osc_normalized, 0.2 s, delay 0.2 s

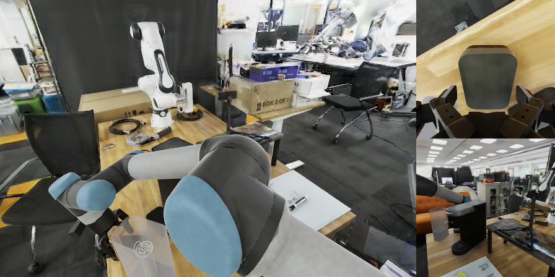R 672 380 45, -26 -30 -92, 76 -65 -1, 85. Camera 156 415 682, 68 -54 -49, -63 -77 -3

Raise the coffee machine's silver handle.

[-0.005, 0.014, 0.041, 0.000, 0.000, 0.000, -1.00]
